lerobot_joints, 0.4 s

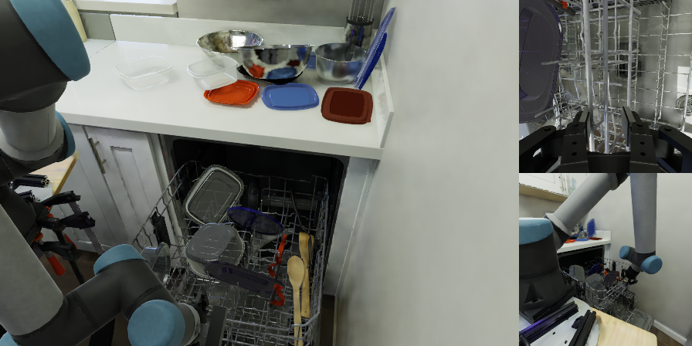R joints -229 -43 121 -152 -68 -36, 450 -167 -234, 11 45 -89, -24 -86 -46, 30. Camera 564 -537 521, 4 76 -65, 100 -6 -1
{"j1.pos": -228.6, "j2.pos": -43.2, "j3.pos": 121.3, "j4.pos": -151.8, "j5.pos": -67.5, "j6.pos": -36.4, "grip.pos": 35}

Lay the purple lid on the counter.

{"j1.pos": -228.8, "j2.pos": -46.2, "j3.pos": 121.7, "j4.pos": -149.6, "j5.pos": -67.8, "j6.pos": -36.5, "grip.pos": 35}
